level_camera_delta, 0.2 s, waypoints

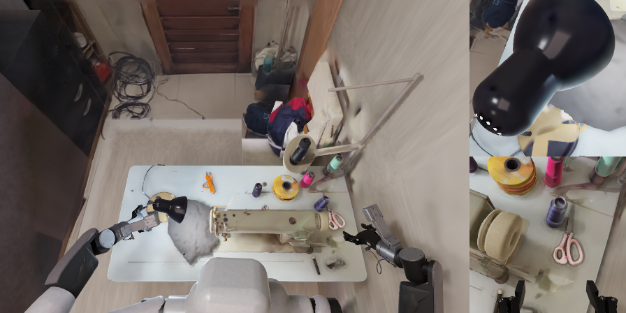R 453 982 225, -18 83 53, 93 -3 36, 70. L -348 1072 301, 27 79 54, 34 45 -83, 70. Camera 1215, 1 88 48, 100 -1 0

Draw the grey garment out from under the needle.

L500506496501497497501
